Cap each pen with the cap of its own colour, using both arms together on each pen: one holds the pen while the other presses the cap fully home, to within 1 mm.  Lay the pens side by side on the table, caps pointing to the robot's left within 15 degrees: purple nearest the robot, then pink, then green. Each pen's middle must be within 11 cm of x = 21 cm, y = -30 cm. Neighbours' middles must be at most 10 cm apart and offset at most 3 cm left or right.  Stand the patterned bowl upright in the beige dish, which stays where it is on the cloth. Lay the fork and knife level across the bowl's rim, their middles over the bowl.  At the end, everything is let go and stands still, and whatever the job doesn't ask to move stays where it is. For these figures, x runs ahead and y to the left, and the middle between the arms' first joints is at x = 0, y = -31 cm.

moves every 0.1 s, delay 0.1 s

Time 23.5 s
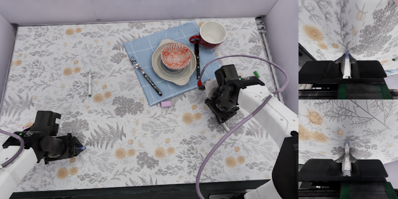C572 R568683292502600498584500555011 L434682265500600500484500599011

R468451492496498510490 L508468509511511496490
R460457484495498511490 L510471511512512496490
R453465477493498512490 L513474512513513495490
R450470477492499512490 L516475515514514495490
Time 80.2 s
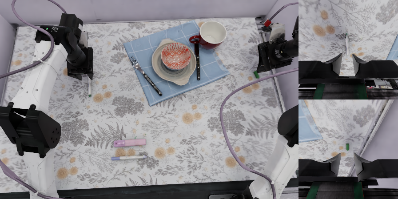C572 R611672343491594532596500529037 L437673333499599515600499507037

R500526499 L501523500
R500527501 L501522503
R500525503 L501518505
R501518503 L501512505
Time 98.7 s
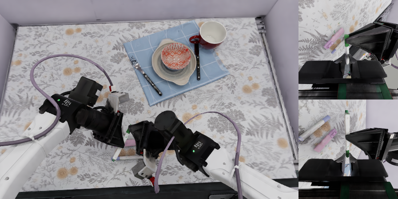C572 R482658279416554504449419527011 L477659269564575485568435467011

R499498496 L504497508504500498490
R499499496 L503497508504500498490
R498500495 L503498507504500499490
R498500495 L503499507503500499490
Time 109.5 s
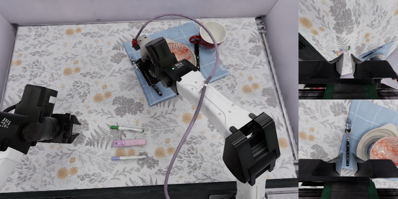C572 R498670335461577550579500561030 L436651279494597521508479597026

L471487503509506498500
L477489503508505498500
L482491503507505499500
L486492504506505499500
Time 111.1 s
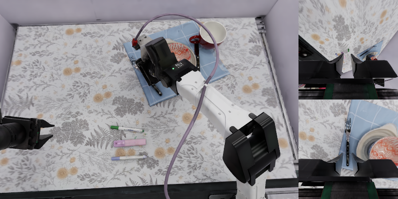C572 R497670336461577550579500561030 L422646277499595530511470595026

L497495507504501501500
L498496506503500501500
L499498504
L500498503
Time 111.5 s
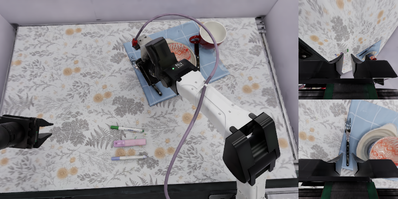C572 R497670336461577550579500561030 L422645278498594533512467594026

L500498502
hold
hold
hold
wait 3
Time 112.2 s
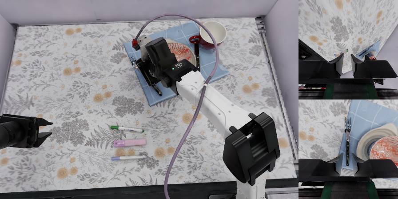C572 R498670335461577550579500561030 L422645278498594534512467594026

hold
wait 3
R499506501
R498512502
R498520502500501500500
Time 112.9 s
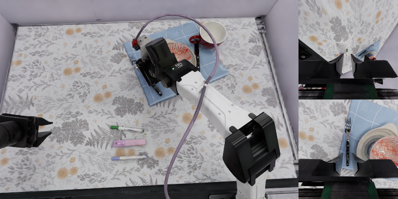C572 R498671335461577550579500561030 L422644278498594534512466593026

R498523503
R498523503
R497517504
R497509505
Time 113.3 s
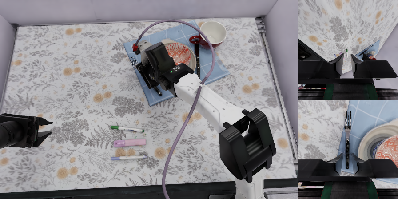C572 R498678335462578549579500561030 L422644279498594534511466593026

R497506504
R497506504
R498509503
R498511502
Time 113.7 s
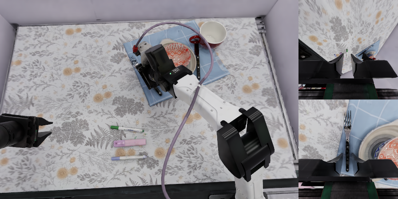C572 R497680336461577550579500561030 L422645278498594534511466594026

R499511501
R498507501
R498503502
R498501503
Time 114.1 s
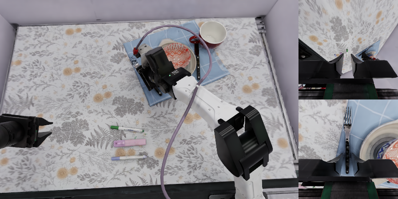C572 R498683336461578550579500561030 L422645278498594534511467594026

R498501502
R498501502
R499501501
hold
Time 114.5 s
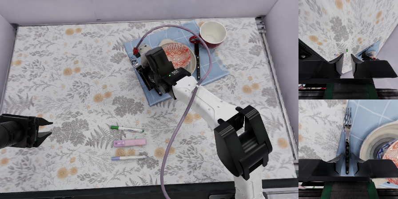C572 R497683336461577550579500561030 L422645278498594534511467594026

hold
hold
hold
hold
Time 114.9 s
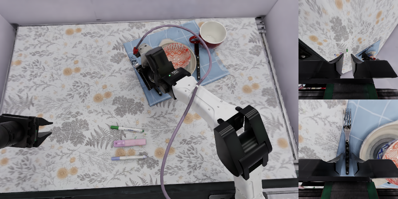C572 R497683336461577551579500561030 L422645278498594534511467594026

R499501500500501499470
R499501500500501499470
R499501499499500500481
R499501498499500500488
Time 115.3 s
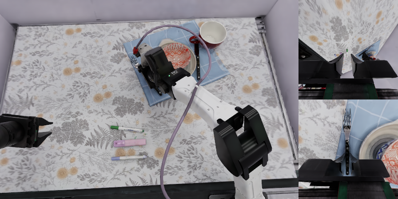C572 R497683337462577552580499560013 L422645278498594534511467594026

R499501498499500500488
R499501498499500500488
R500495498
R500490498
R501480497499501500490
R502470496499503500490
R504451496500508500490
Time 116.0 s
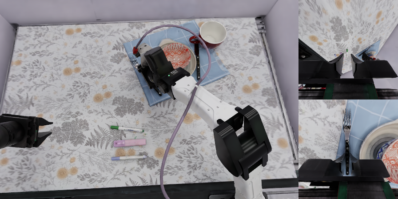C572 R497682336463578550581500559014 L422645278498594534511467594026

R506432497501513500490
R513413502503516501490
R512419504506513502490
R520414506506515502490
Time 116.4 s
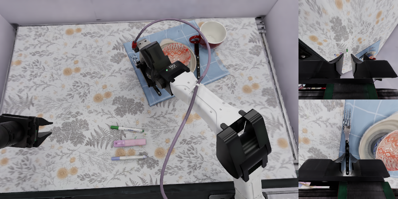C572 R497670335469580552586501551014 L422645278498594534511467594026

R531432510504514501490
R541444517503515500490
R548454521503515500490
R553471524502514499490
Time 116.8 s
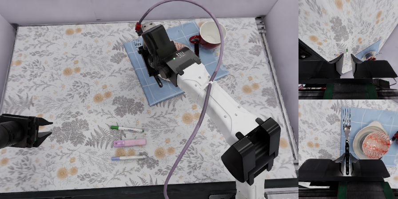C572 R503656339474578557591501541014 L422645278498594534511467594026

R548481524502511499490
R539490522502507499490
R531496518501504499490
R526497516501503499490
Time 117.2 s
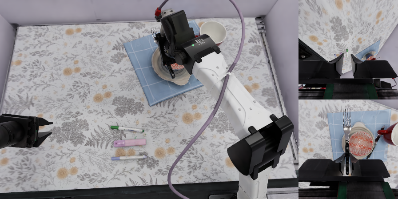C572 R513653345479578559595501532014 L422645278498594534511467594026

R518493511
R512492509503500500490
R508493507504499500490
R507496507504498500490
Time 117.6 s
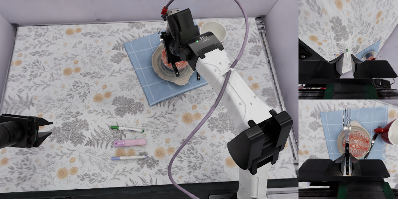C572 R518656348482579558596500529014 L422645278498594534511467594026

R508499507504498500490
R509501507503499500490
R509500507504499501490
R509497508504499501490
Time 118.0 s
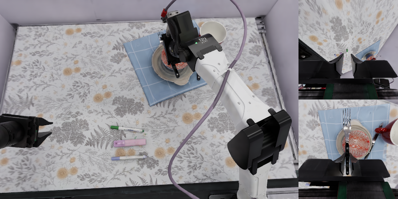C572 R518658348482580558596500529014 L422645278498594534511467594026

R508496508504499501490
R507491508505499501490
R505489508505499501490
R506490506504499501490
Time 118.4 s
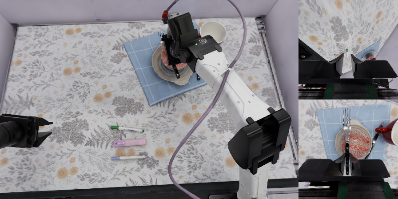C572 R518660348482580558596500529014 L422645278498594534511467594026

R506489506504499501490
R506489506504499501490
R506490505504499500490
R504490503503499500490
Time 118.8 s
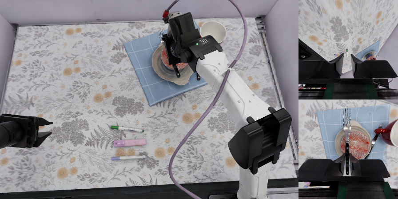C572 R519660349482579559596500530014 L422645278498594534511467594026

R501490501
R499488500
R499488500
R499489500
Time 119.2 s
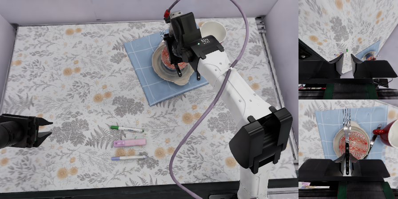C572 R520660350482579559595499530014 L422645278498594534511467594026

R499492500
R499496500
hold
hold
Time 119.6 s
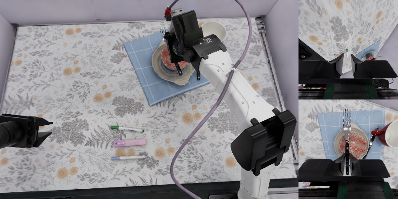C572 R520657350481577561595499530014 L422645278498594534511467594026

hold
R500508502
R501513504
R501518505
R502521505
R503524503
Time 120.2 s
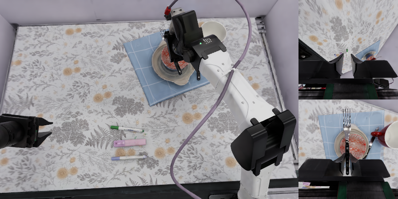C572 R520658351481576562595499530014 L422645278498594534511467594026

R504525502
R504527501
R504526501
R503524501
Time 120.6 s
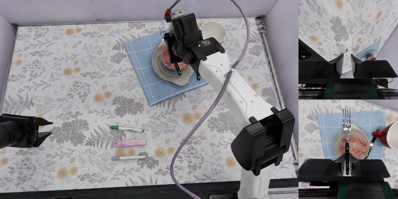C572 R520661351481576562595499530014 L422645278498594534511467594026

R502523501
R503523501
R503522500497500499490
R503519500
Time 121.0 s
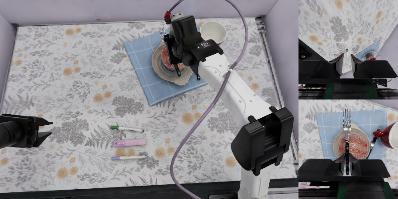C572 R520662351481576562595500530014 L422645278498594534511467594026

R503518500
R504519500497500499490
R504519499497500499490
R504518499497500499490
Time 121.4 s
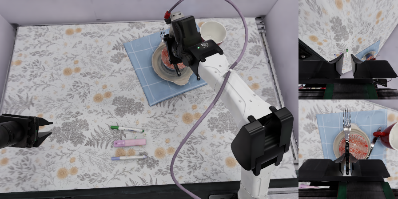C572 R520662351480576562595500531014 L422645278498594534511467594026

R502515499497500499490
R500511500
R499507500
hold
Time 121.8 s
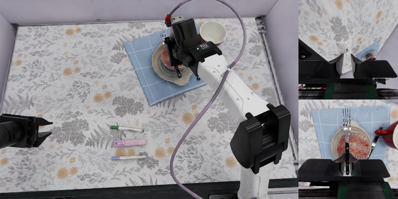C572 R521666351481577560595500530014 L422645278498594534511467594026

R499497500
R500497500
R499498500
R499498500
R500498500
R499498500
R499498500
R499498500
R499498500
R500498500
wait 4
R500499500500500500517
R500499500500500500517
R500499500500500500516
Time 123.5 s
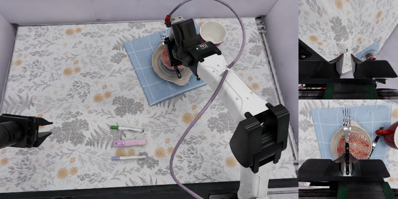C572 R521666351481577560595500531028 L422645278498594534511467594026

hold
hold
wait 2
R500495499
R500490499
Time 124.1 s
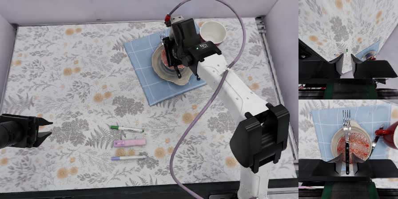C572 R521666351481578560595500531030 L422645278498594534511467594026

R500481500
R500475500
R501471499501502500500
R501471498501504499500
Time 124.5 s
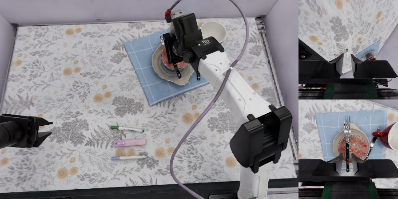C572 R520659353480576562595500531030 L422645278498594534511467594026

R514481492502509500500
R528486488505514500500
R540501485506517500500
R544503488509517501500
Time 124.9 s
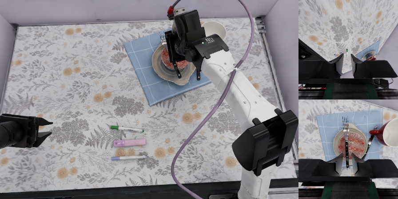C572 R525659347485578561597499525030 L422645278498594534511467594026

R545502497514517502500
R533498504513514502500
R530500505513513502500
R525499506513512502500
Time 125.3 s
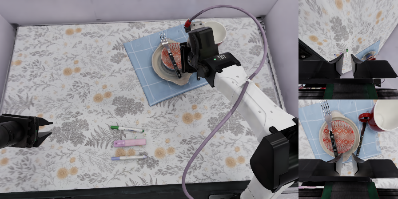C572 R536664345493575566599498513030 L422645278498594534511467594026

R528503501512512502500
R528501501511511501500
R524497504512510501500
R519494505511509501500
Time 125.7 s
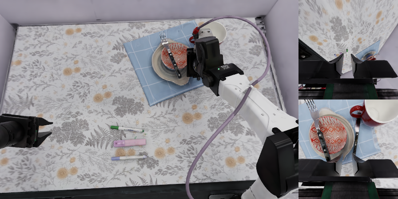C572 R543670343497572569600498506030 L422645278498594534511467594026

R516493504510508502500
R515492504509507502500
R515492502508507501500
R515492501507506501500
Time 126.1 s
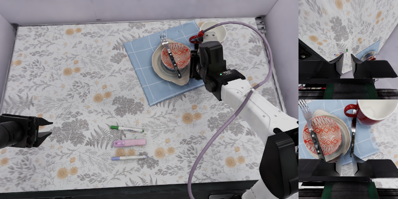C572 R545671343499570572600499503030 L422645278498594534511467594026

R514493501507506501500
R514494500506506501500
R512493501506506501500
R510491501505505500500
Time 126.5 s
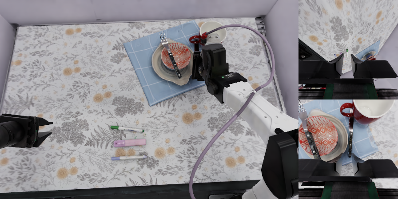C572 R548673343500569573600499501030 L422645278498594534511467594026

R508490502505505500500
R507490501505504500500
R507490501505504500500
R507490501505504500500
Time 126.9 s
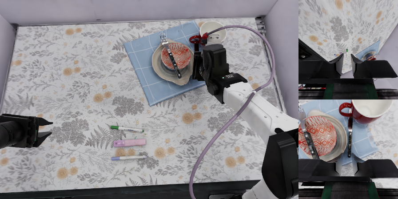C572 R548672343500568573600499500030 L422645278498594534511467594026

R506491501504504500500
R505493502503503500500
R503498501
R501502500
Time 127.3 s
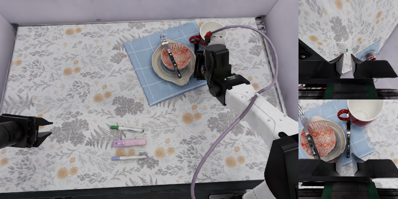C572 R549669344503565576600499497030 L422645278498594534511467594026

R500504498
R499502499
R499503499
R499502499
R499502499
R499502499
R499502499
R499502499
R499502499
R499502499
R499502499
R499502499
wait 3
R500508500
R500513501
R500521502
R499526503
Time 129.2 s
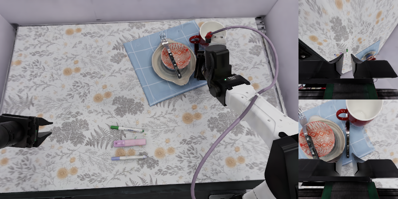C572 R550671343503565576600499497030 L422645278498594534511467594026

R499528503
R499524504
R499515505
R498511506
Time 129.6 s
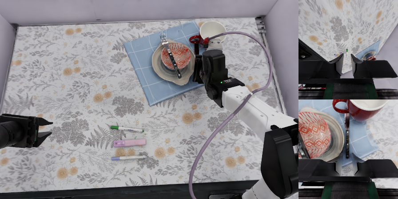C572 R550678342504567574600498497030 L422645278498594534511467594026

R498510505
R499513504
R499516503
R499516503
